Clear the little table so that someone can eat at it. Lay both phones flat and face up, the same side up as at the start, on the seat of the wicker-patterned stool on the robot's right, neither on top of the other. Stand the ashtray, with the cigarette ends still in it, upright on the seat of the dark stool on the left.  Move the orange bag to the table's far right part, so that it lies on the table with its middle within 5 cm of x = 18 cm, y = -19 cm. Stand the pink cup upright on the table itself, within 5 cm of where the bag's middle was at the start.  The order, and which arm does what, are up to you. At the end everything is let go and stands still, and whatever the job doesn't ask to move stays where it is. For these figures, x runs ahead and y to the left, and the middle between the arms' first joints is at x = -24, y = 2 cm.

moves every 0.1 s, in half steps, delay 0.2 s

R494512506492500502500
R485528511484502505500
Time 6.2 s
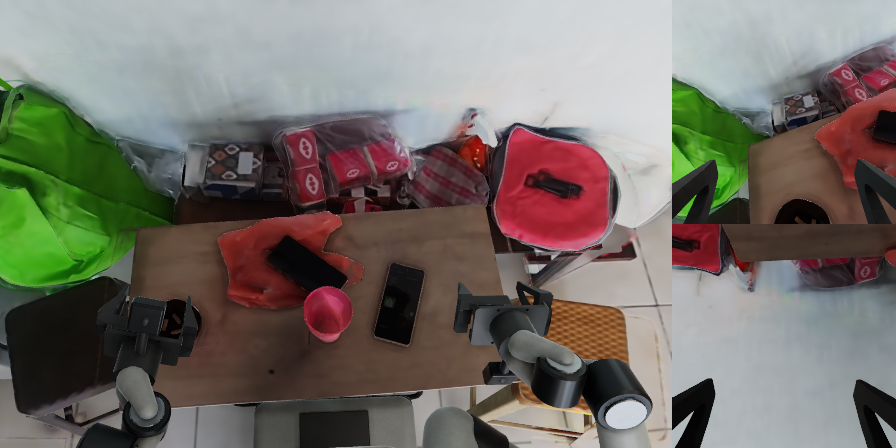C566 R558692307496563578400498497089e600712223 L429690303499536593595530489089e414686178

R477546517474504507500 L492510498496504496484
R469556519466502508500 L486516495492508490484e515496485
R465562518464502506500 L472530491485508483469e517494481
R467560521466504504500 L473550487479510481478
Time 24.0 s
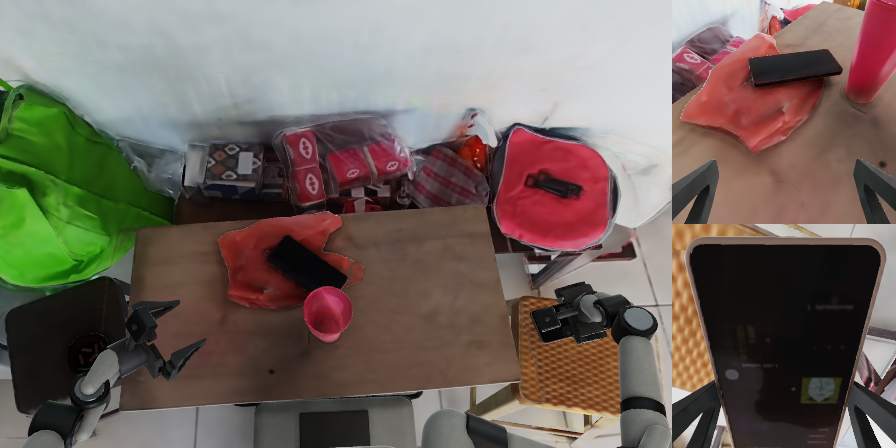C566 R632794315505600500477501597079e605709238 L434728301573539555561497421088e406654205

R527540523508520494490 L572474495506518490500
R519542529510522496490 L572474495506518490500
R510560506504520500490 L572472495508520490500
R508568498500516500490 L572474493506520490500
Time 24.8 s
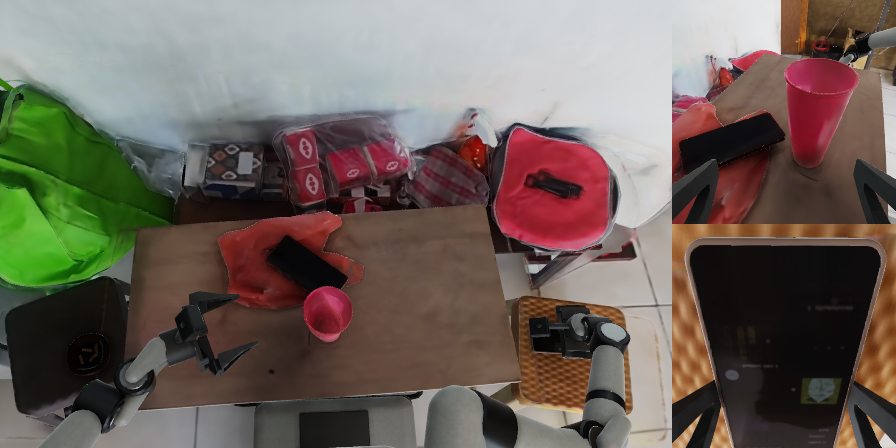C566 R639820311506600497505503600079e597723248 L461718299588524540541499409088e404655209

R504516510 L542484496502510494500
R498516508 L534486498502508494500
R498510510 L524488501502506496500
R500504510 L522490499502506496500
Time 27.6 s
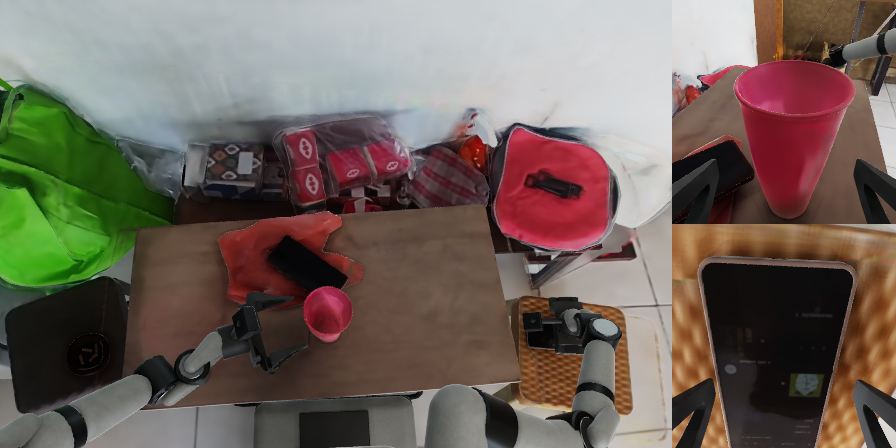C566 R637821316506600501502499600089e596724250 L483730301594516531532498405088e399664237

R494442498498480502500 L534522508
R482440497498472504500 L534520510
R478450501498476504500 L528514507
R486446505500476502500 L522512503
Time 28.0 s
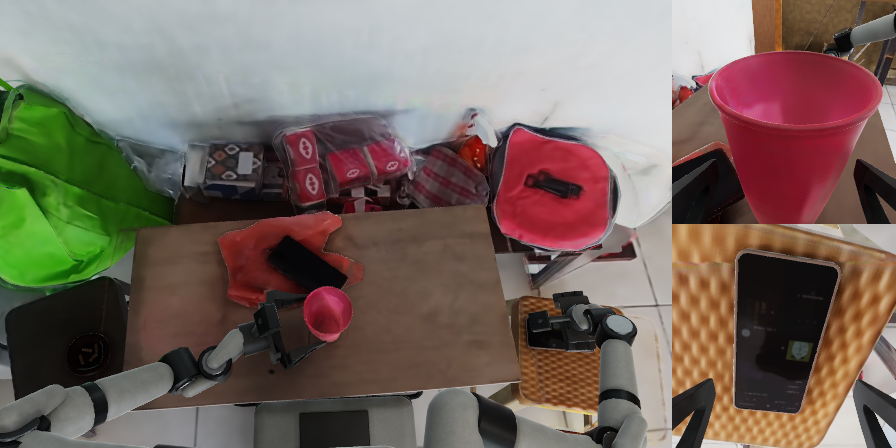C566 R635809316505600502489499599089e602715244 L491734304594516531531498405088e399669247

R476440507500470504500e514460495 L520512505
R480452507500476502500e508472496 L514510505
R480456501498476504500 L504508500502502502471
R470454495494468506500 L496508500502502502471
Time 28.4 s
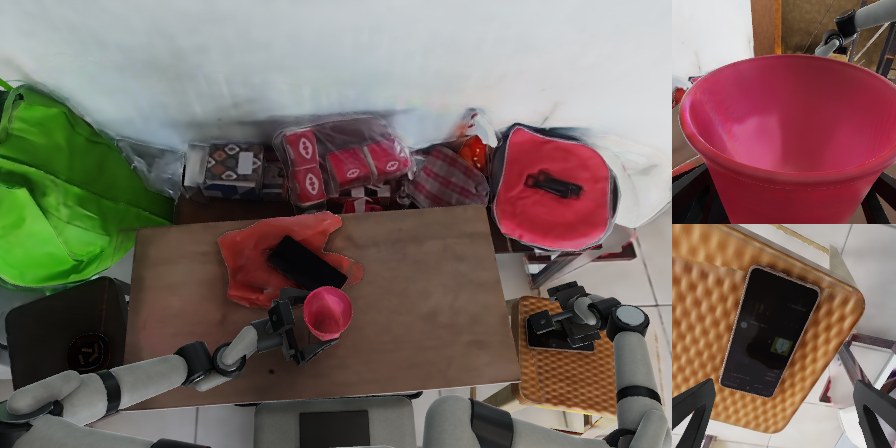C566 R631796319502600504470497595089e605707243 L496735305594515530531498405088e400672251

R476464499496476504500 L496508500502502502483
R478458505498476504500 L496508500502500502484
R470446505498468506500 L496508498500500502484
R480458505498478504500 L496506500
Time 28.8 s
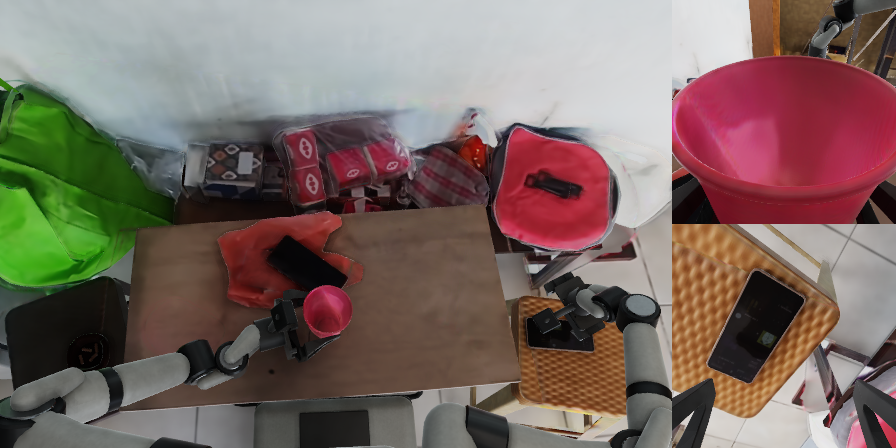C566 R626788320499600503453497588089e606703243 L497735305594515530530499405076e400672252

R480456509500478502500 L496496500
R470446509500468502500 L496486502
R477456511502478502500 L498486500
R471454515502476502500 L500472498
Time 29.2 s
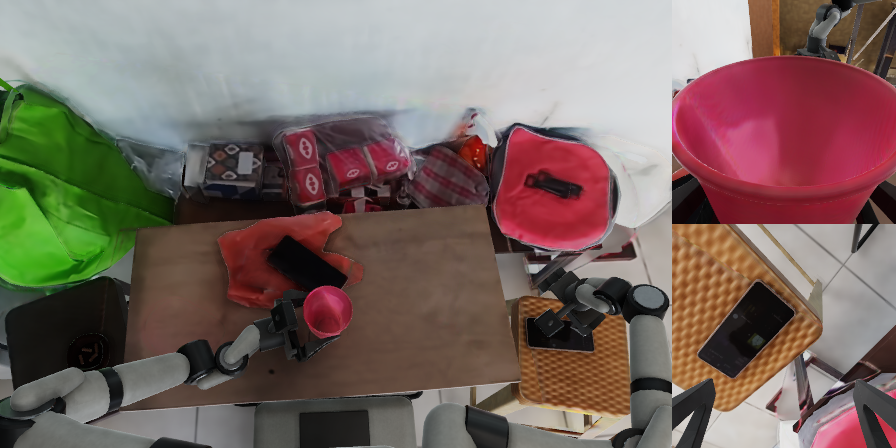C566 R621780320496600500437497577089e606702243 L496735305594516529530499405076e400672252

R461446510502466502500 L504458494
R451438514506460502500 L488450503
R449436518508460502500 L471454513
R445448512508460504500 L451462522
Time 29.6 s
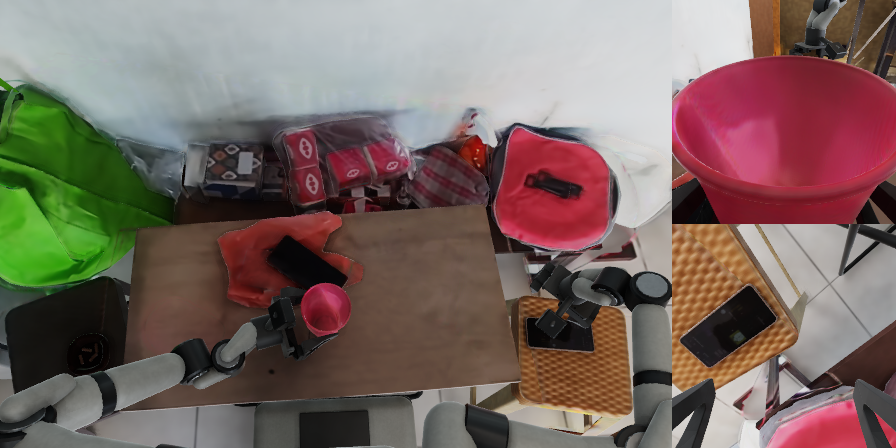C566 R614771321494600501422495562089e606700245 L495730305594517529530499405076e400668248

R441450511510460504500 L443464523
R439452513512462505500 L435470527502496498490
R439458511514462503500 L435472529
R438466507516464505500 L437472527
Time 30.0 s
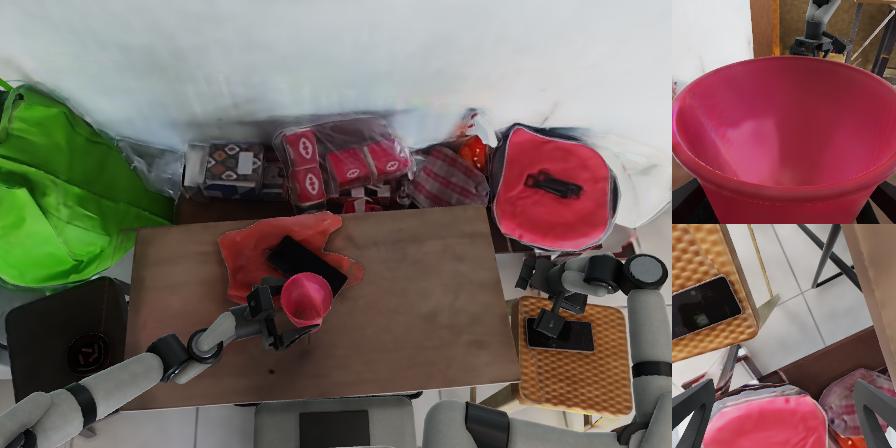C566 R602761323489599504408489537089e606697246 L486725308594517529530498404076e399663240

R432468507516466507500 L437472527
R432478505516468509500 L435474527502496500490
R432478505518468511500 L435474527
R430480505516470511500 L435476527
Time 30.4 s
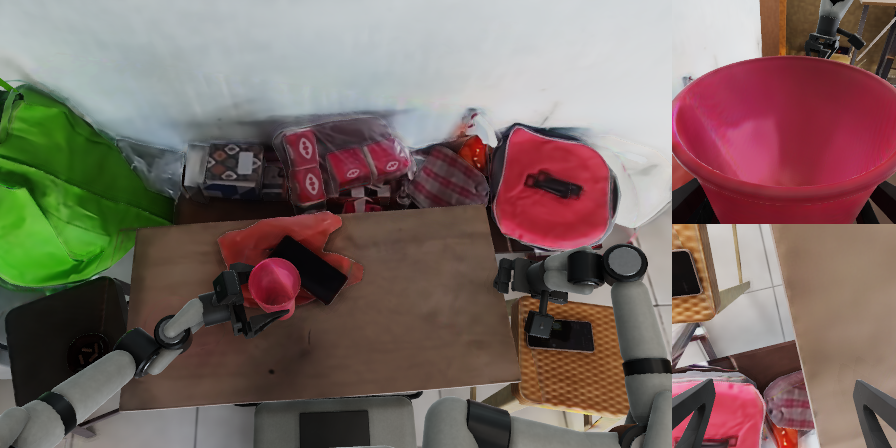C566 R589755325484598510402483511089e606697246 L472721314594517530531498405076e399661235

R428484503514470509500e500488502 L435478527502498498490
R430480505512472509500e502472506 L437480523502496498490
R434488503508474504500 L437484521
R432492499506476502500 L435484523502496498490
